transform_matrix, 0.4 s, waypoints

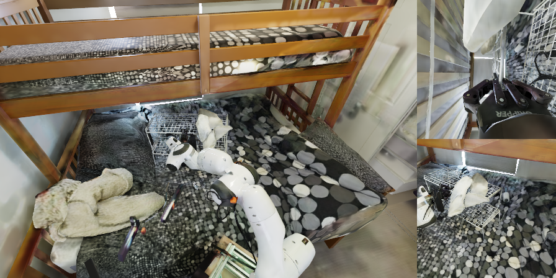R 819 -407 360, 44 -90 0, -1 0 -100, 8. Camera 73 351 1192, 45 -60 -66, -81 -59 -2
matrix: -0.898 -0.005 0.440 0.819 -0.440 0.001 -0.898 -0.407 0.004 -1.000 -0.003 0.360; gripper: 0.008

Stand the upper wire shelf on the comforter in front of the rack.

matrix: -0.905 0.013 0.425 0.809 -0.425 -0.027 -0.905 -0.404 -0.001 -1.000 0.030 0.398; gripper: 0.000
